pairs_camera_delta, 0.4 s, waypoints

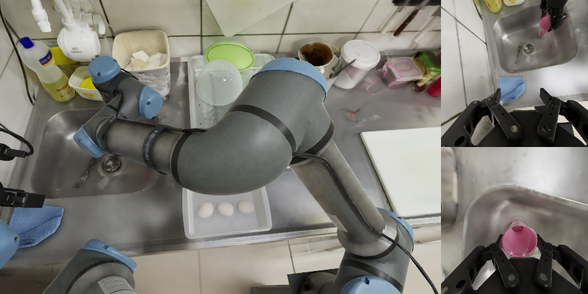R -310 -47 895, -5 49 87, 37 82 -44, 74. L -451 112 560, -19 22 96, 97 17 15, 88. Camera 871, 6 -49 -87

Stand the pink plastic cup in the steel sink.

R: position x=+1 y=+5 z=+7 rotation rx=-0.2 ry=+0.1 rz=-0.1 grip=+13 | L: position x=+0 y=+0 z=+0 grip=-1
